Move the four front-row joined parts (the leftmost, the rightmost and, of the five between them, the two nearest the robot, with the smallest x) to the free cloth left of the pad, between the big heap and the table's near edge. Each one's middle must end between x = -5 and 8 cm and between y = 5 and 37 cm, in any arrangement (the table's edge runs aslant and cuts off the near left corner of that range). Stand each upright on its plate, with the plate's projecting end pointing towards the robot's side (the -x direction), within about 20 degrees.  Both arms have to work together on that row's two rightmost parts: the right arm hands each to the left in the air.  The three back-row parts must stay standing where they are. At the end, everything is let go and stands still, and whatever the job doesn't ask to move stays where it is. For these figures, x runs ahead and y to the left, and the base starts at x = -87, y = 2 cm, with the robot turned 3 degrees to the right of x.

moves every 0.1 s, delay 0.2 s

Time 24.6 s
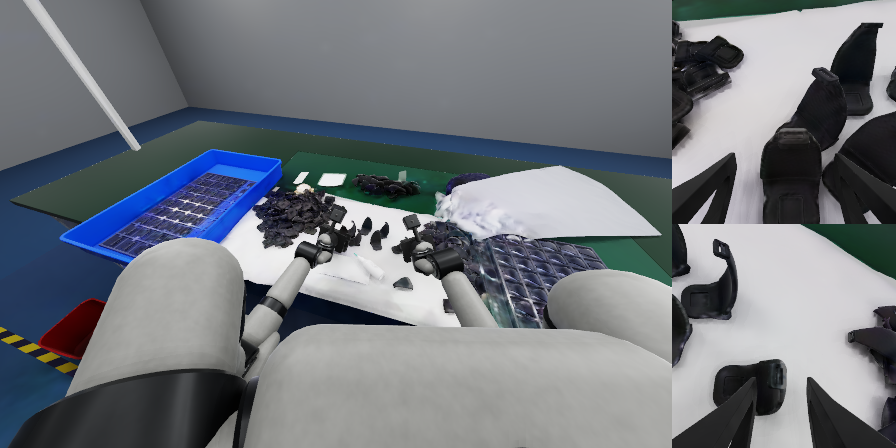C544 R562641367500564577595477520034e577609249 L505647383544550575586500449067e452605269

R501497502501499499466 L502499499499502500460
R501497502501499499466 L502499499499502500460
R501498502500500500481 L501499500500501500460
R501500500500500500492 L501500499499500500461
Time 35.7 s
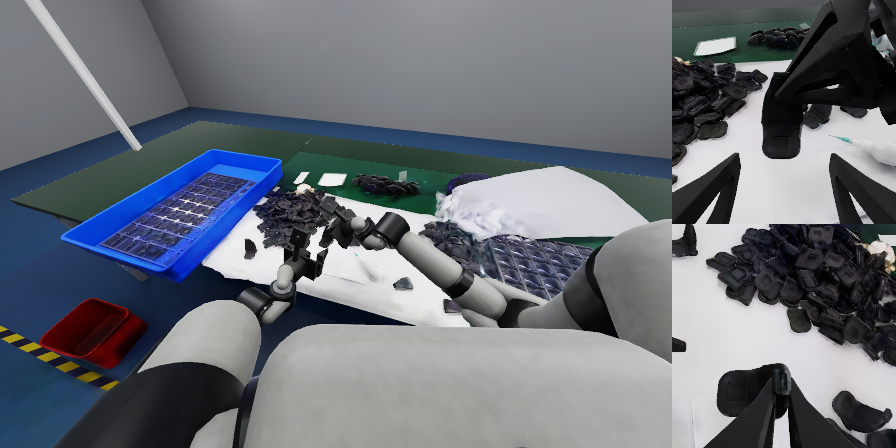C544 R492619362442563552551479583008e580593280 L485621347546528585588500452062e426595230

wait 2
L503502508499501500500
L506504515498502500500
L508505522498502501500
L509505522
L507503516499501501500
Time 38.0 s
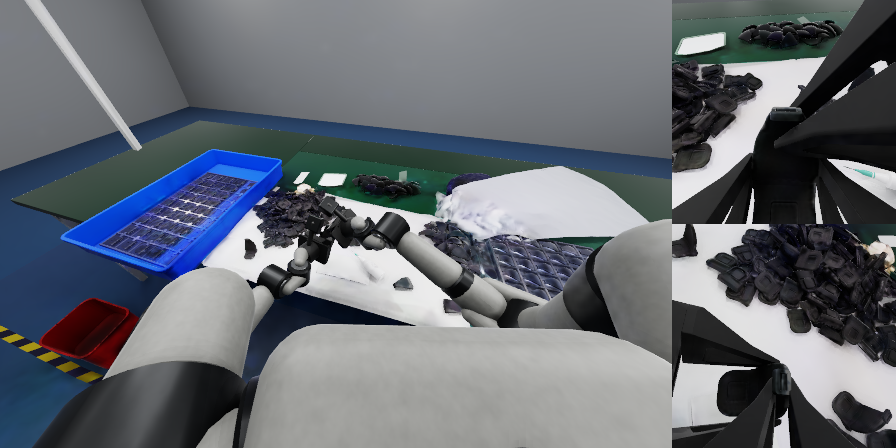C544 R491619362442562552551478583008e580593280 L492626362548530583587499450042e432600246

L500501499499500500460
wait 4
R500500500500500500514
R500500500500500500511
R500499500500500500508
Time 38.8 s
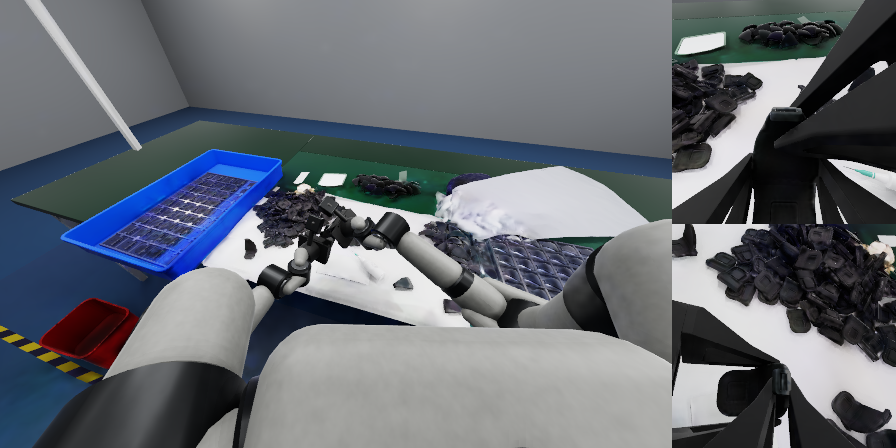C544 R492619362442563552551478583009e580593280 L492626362547531582587499450042e432600246

L500498501
L500497501
hold
R507493495
R513487490
R526489493500497500500 L490500499500497500490
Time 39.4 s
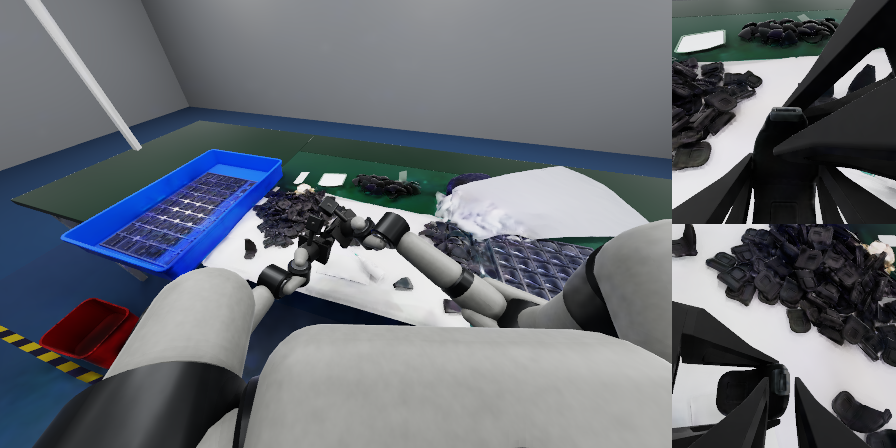C544 R492618362441562552550478583017e582592279 L492627362547531582587499450042e432600246

R538497499499496499500 L480501498500495500490
R536500501500496498500 L478502498500494501490
R530505503499494498500 L475503495500493500490
R527507506499492500500 L467502496500491500490
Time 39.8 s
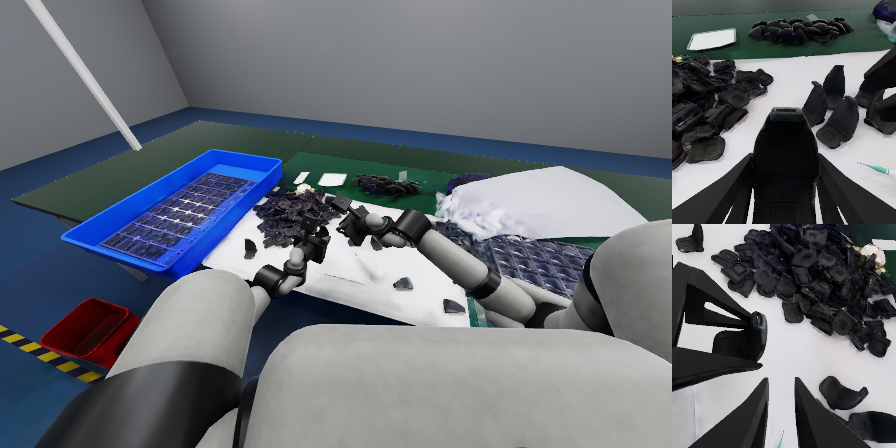C544 R503615360440563550547477585017e591588276 L486627362543532584589499455042e431599244

R534509512500494499500 L461505496499489501490
R525508508500496498500 L477503495499493500490e505503487
R522507507500495499500e514484499 L477502495499493500490e507504486
R525506509500493500500e514483499 L471503496499492500490
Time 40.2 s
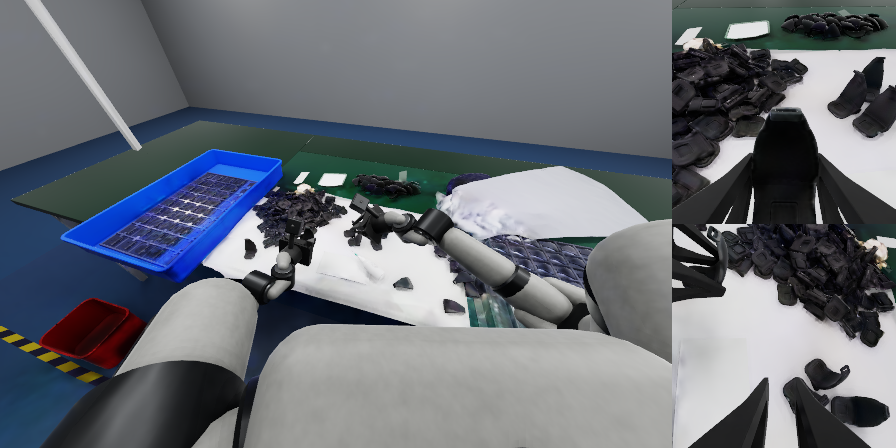C544 R513618363436563544539477589017e598583274 L473629362532533589594500466042e430599239

R535509513500494498500 L464506495499490501490
R525505509500496499500 L476505496499493500490
R522505507500495499505 L475504496499493500490
R526506509500493500505 L467503496499491500490e513506488
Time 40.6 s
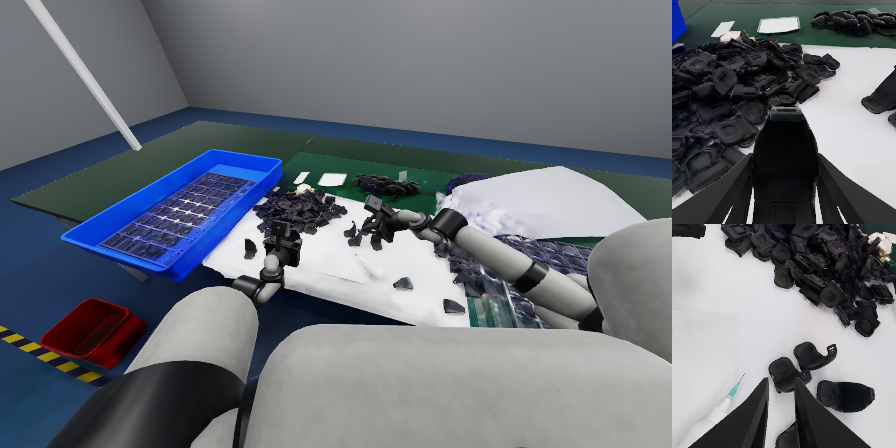C544 R522621366432562539531477592017e603579273 L462630361523534591597500476042e432600234

R535507514500494499500 L460505495499489501490e516508487
R525505509500496498500 L477508495498493500490
R521503508500495499500 L478511496498494500490
R526504510500493500500 L470513496499492500490
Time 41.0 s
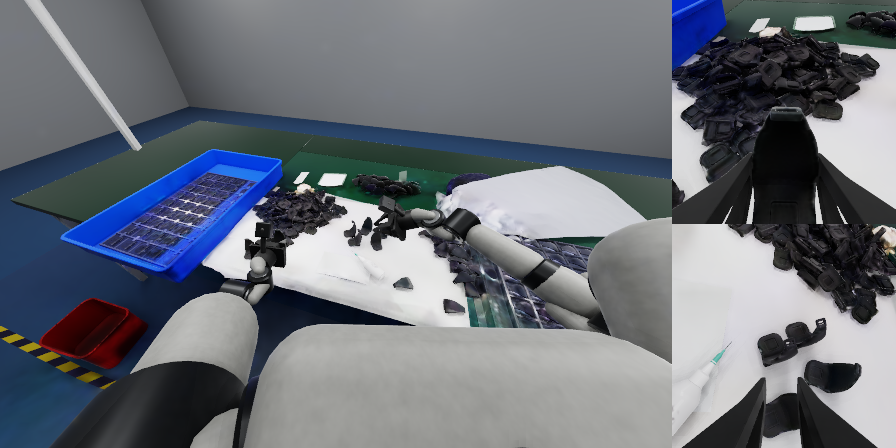C544 R532624369429563533524478595021e604577273 L450631360512534593599500487042e435602231

R535506515500494499500 L465515495499491500490
R519502509501496499500 L481509496499495500490e512505496
R508498505501497500500 L491511498e512506498
R506497504501497501500 L494516499
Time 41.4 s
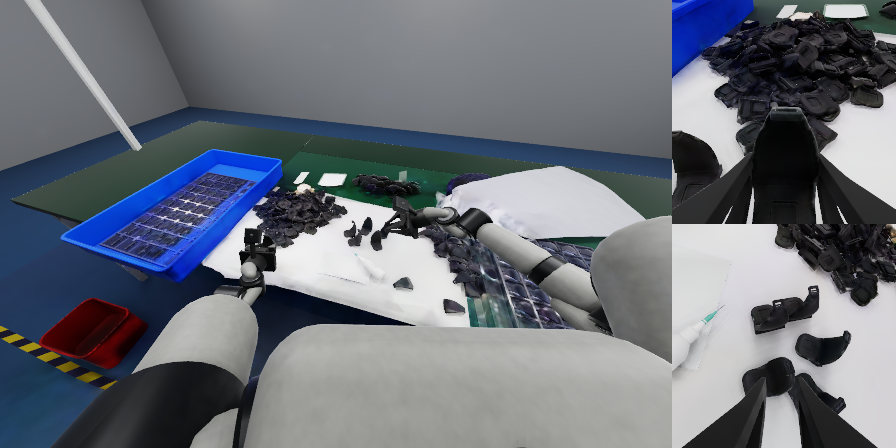C544 R542627372427563527516478596021e604576274 L439636359503536593600501496042e437603230

R512499506501498500500 L492519498
R511499506 L496513499
R506498504501498499500 L498509500
R503496503 L498508501
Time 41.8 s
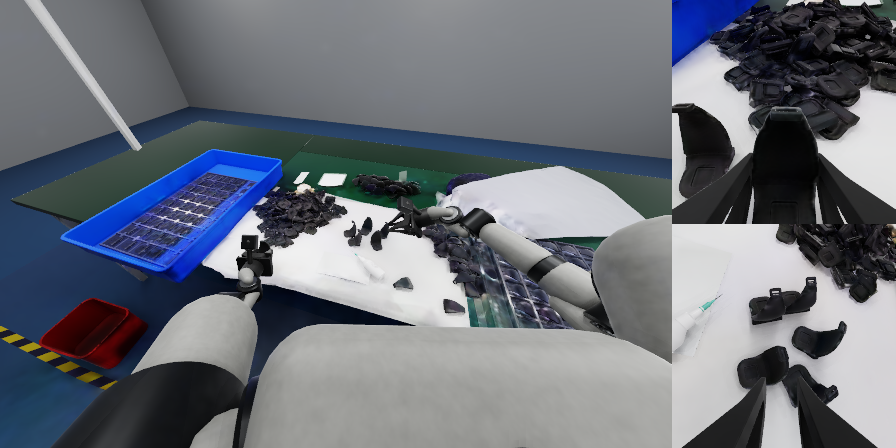C544 R544628373426562525513477597021e603576275 L436642358503537593600500497042e440604229

R502496503 L499506501
R502496503 L500503502e507503502
R502496502 L500503502e507503502
R502496502 L499504502
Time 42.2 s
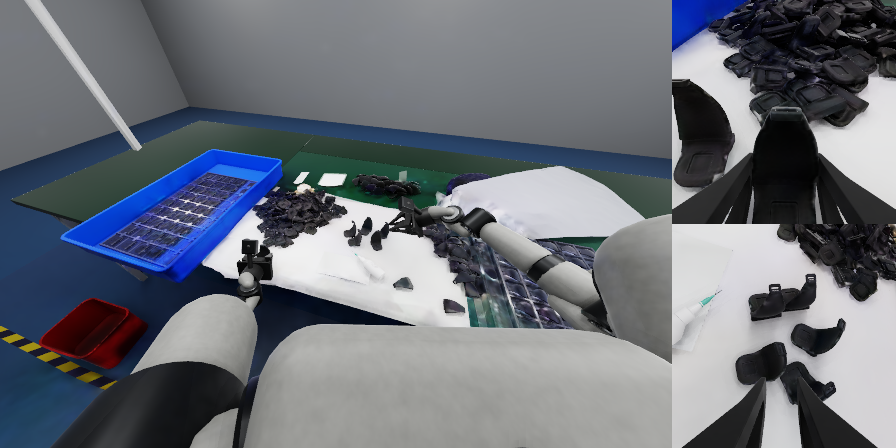C544 R545628373426562524512477597021e603576275 L436646358503537593600501497042e440605230

R502496502 L500503502
R501497501 L501500502
R501498501
hold
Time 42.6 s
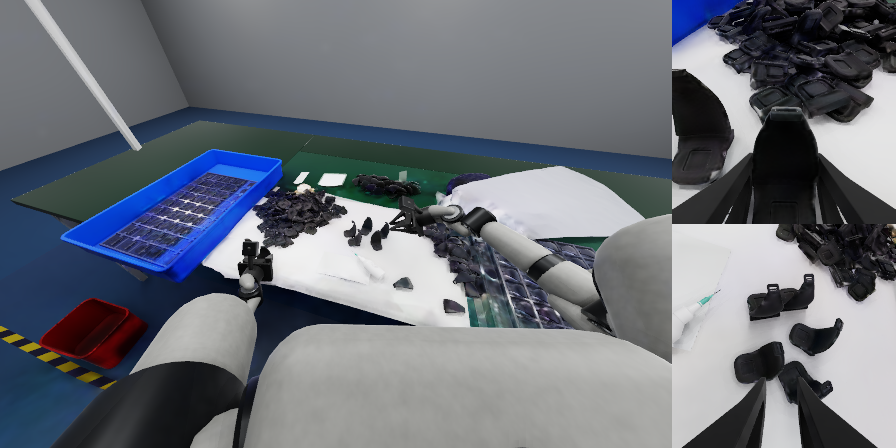C544 R545627374426562524512477596021e603576276 L435648358503537593600500497042e442606230

hold
hold
hold
R494509503 L501499501500500500517
R487519506500499501500 L501499500500500500517
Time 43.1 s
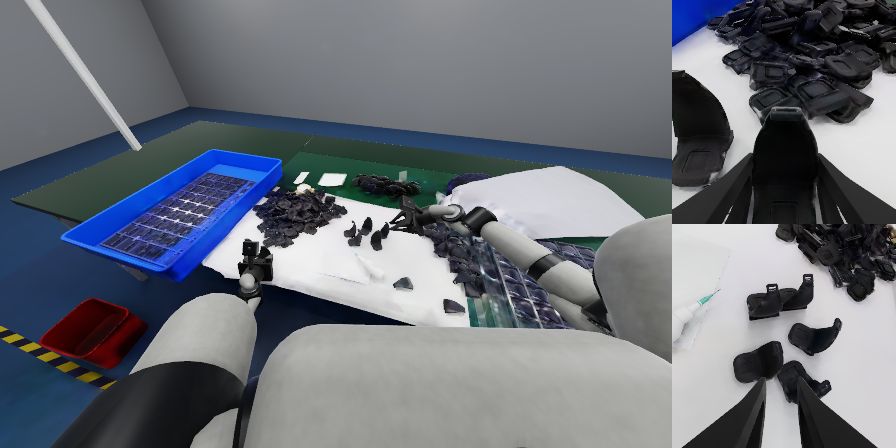C544 R545627374426562524512476596021e602577276 L435648358503536593600501497042e442606230

R480525506 L500492492500500500516
R476527505499498501500 L499485484
R477519504 L505478477500501500500
R481512503 L511478474499502500500
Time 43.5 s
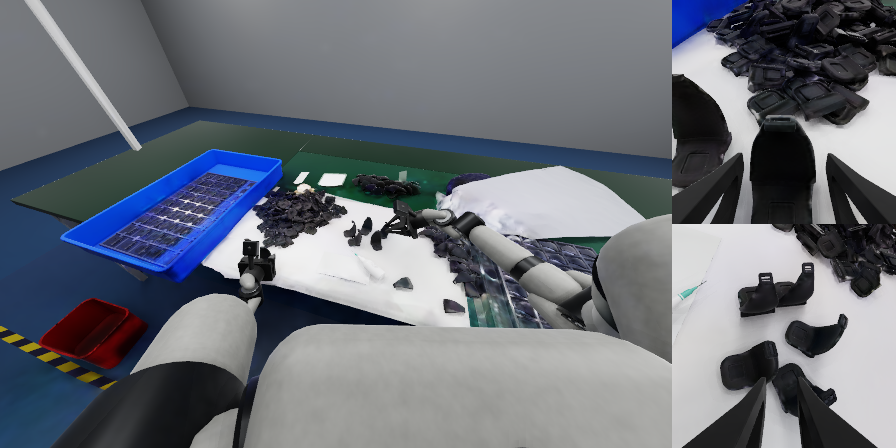C544 R541636377426563524511476596021e597581279 L436644356503535594600501496057e442605227

R487507503 L513479477500503499500
R492503501 L519482487500505500500
R496502499 L528484494500507500500
R497501499 L532481498501509500500
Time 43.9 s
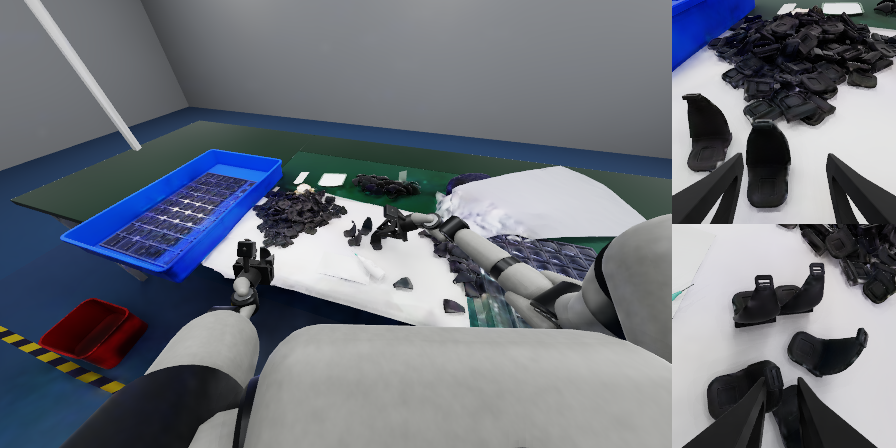C544 R536640379425562523510477597021e592583282 L440636349507534594600501493057e441602219

R497500499500500500478 L533484497501509499500
R498500498500500500478 L534486497500510499500
R498501498500500500491 L535486498500510499500e485491503
R499502499500500500492 L534486499501509500500e482490506
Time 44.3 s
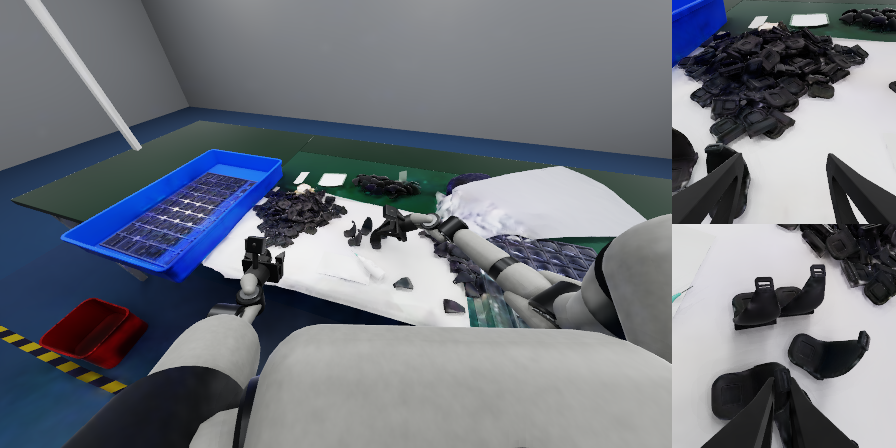C544 R535640379425562523510476597008e592583282 L453629348519532593598500480057e439601218

R500501500500501500492 L535487500502509500500
R500500500500501500492 L534484501503509500500
L531484502503509501505
L528487502503508501505
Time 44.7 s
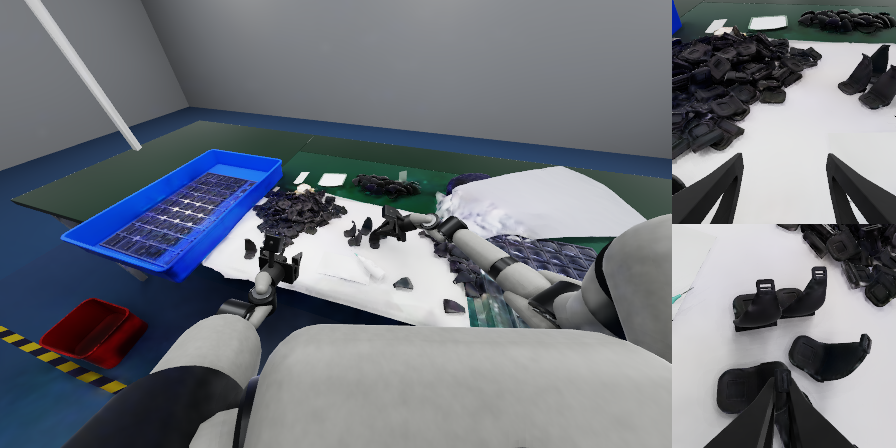C544 R535640379425562523510476597008e592583282 L467626347531532590595499467057e434598220

L523490501502507500500e485492513
L519490501502505500500e485491512
L514491502502504500500
L508493501
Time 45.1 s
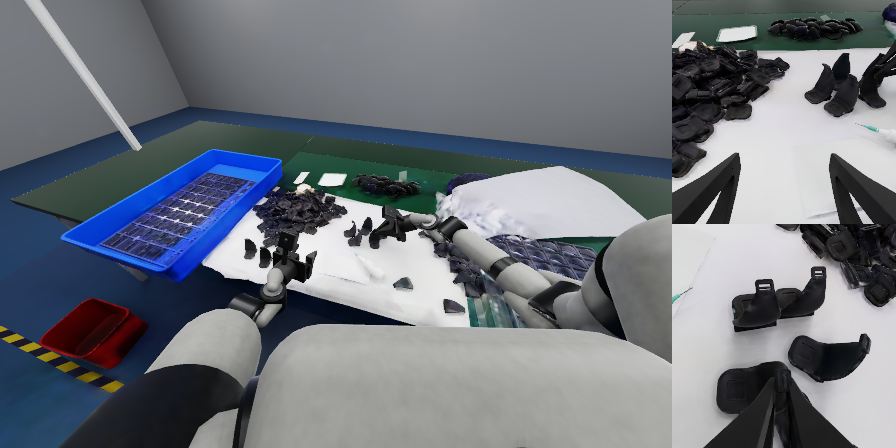C544 R535640379425562523510476596008e592583282 L477624347540530587591499458061e431597224

L506494501501502501500
L508494500
L509494501501502500500
L508492502502502500500
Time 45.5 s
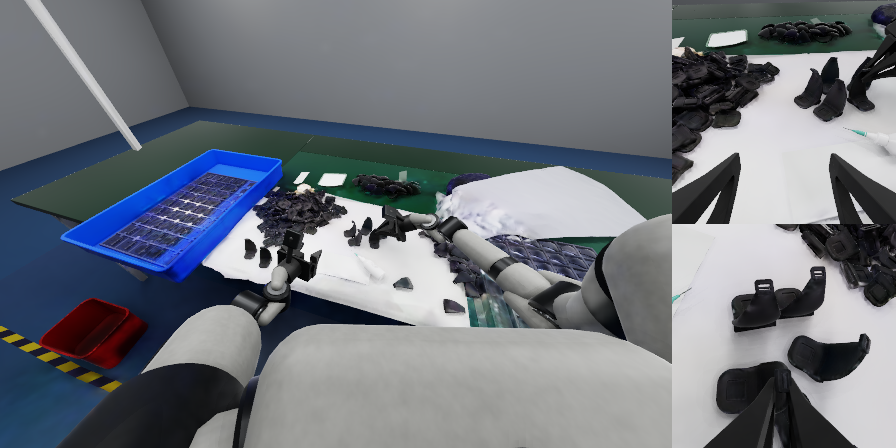C544 R535640379425562524510476596008e592583282 L481623347543530585590500455061e429596226

L507494501502502500500
L507494501501502500500
L505495501
L503496501
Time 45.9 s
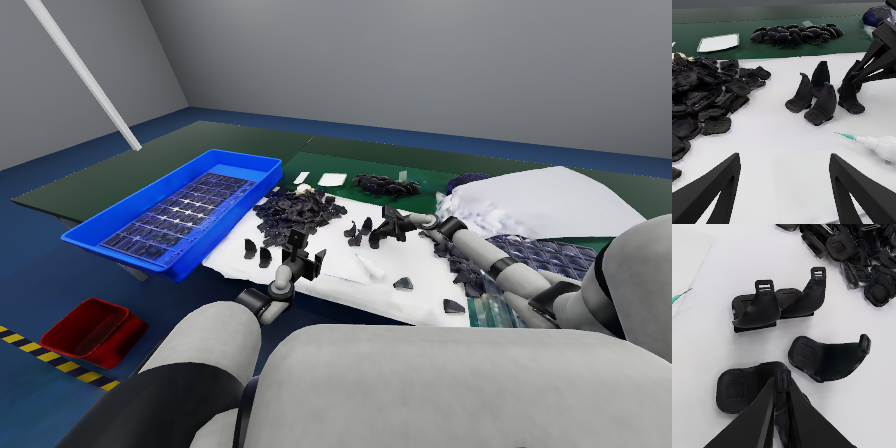C544 R535640379425562524510476596008e592583282 L484622347545528585588500453061e427595228

L501497500
L500497500
L500498500
L501498500
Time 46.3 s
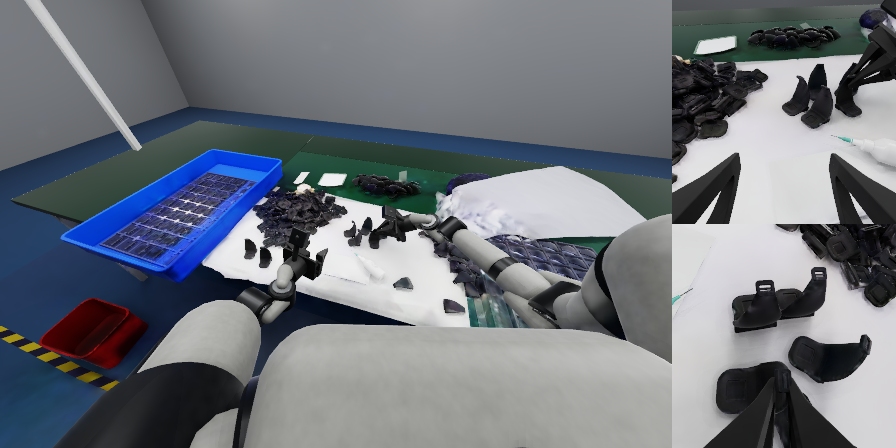C544 R535640379425562523510476596008e592583282 L484621347546528584588500453061e427595229

L500498500
L499498500
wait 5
R503490494
R505480489
R506462492
R505447500
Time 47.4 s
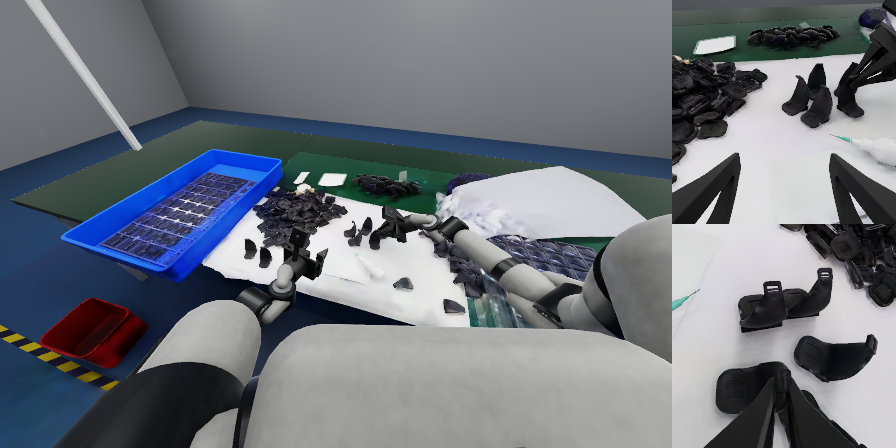C544 R535638375425562522510478597008e595582280 L484621347546528584588500452061e427595229

R487448500502504500492
R472457496502508500492
R462476490502509500492
R464490490501509500492
